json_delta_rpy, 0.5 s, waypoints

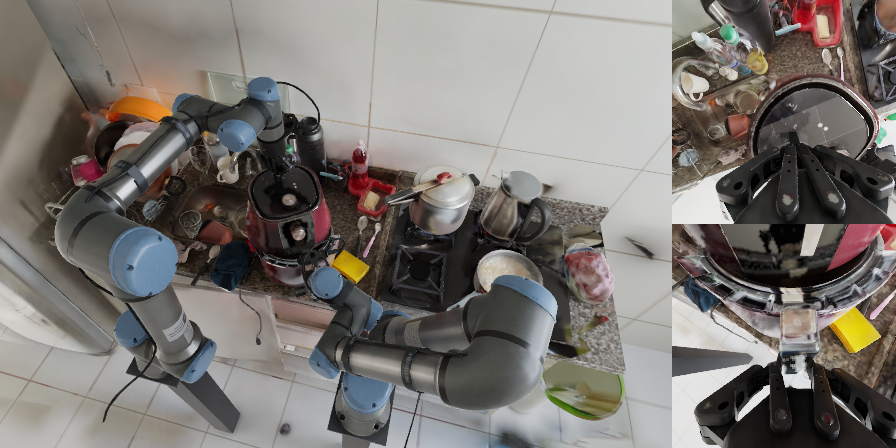R 280 -92 98, 39 25 -89, 53 -85 0, 37. L 491 74 330, 1 0 -100, -34 -94 0, 0. Camera -301 -312 1227, 59 15 -79, 25 -97 0

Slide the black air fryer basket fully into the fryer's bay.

{"right": {"position": {"x": 28.4, "y": 20.2, "z": 0.4}, "rotation": {"roll": 1.6, "pitch": -2.5, "yaw": -0.1}, "grip": 0.00}, "left": {"position": {"x": -0.1, "y": 0.0, "z": 0.0}}}
